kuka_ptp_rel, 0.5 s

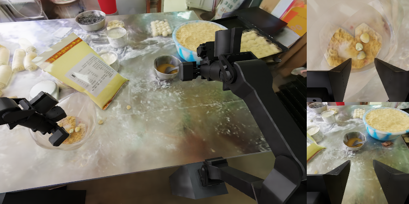R joints 1 70 75 -44 0 1, 354 -442 295, 77 2 -64, 1 -100 -2, 45. L joints -47 110 83 -55 0 0, 266 168 73, 9 -10 -99, -73 -69 0, 46. Camera -17 -216 664, 54 -8 -84, -14 -99 0

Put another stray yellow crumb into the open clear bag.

R: GRIP(45.8)
L: PTP_REL {A1 1.15, A2 -5.17, A3 -1.66, A4 -2.52, A5 -0.25, A6 -0.25}
L: GRIP(45.6)
